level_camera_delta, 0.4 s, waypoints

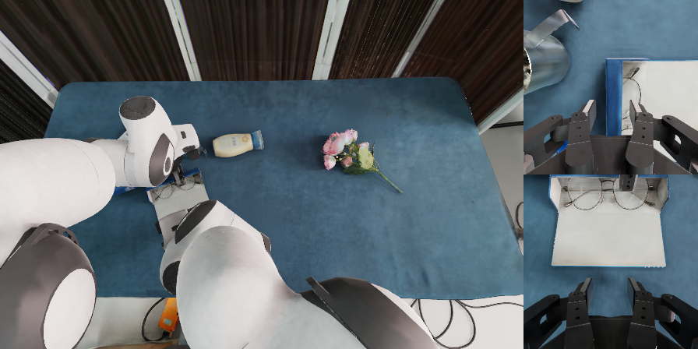R -202 835 195, -19 86 46, 92 0 39, 40. L -244 822 356, 0 100 -1, 39 -1 -92, 40. Camera 867, 0 92 40, 100 0 0

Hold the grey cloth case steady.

R500500500500500500499 L501498500500500500499
